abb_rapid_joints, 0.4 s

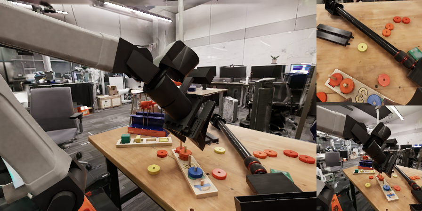R joints -20 64 48 -27 -11 -12, 293 -79 96, 74 -5 -68, -6 -100 1, 59. Camera -11 -314 276, 63 75 -21, 76 -64 -3
MoveAbsJ [-19.8,64.4,47.7,-27.0,-11.5,-11.8], vmax, fine, tool0;
g_MoveTo 58.7;

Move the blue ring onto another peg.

MoveAbsJ [-31.3,62.7,42.6,-28.9,-25.4,-25.9], vmax, fine, tool0;
